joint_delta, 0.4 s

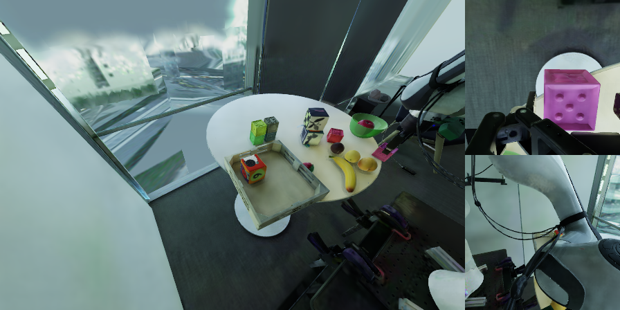R joints -21 21 -26 -134 17 150 -54, 338 -389 52, -1 0 -100, 1 100 0, 81. Camera 311 446 516, 59 -37 -72, -54 -84 -1

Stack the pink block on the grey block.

R489532515514528517483501
